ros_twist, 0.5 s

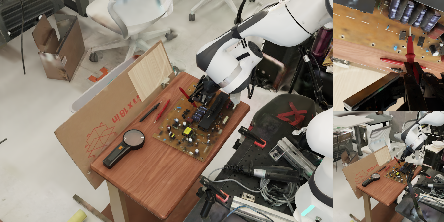R 562 -45 96, 46 28 -84, -56 83 -3, 9. Camera -7 684 1165, 43 -45 -78, -72 -70 0

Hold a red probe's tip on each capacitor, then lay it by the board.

twist: {linear: {x: 0.009, y: -0.018, z: -0.015}, angular: {x: 0.01, y: 0.00, z: -0.01}}
gripper: {position: 0.000}
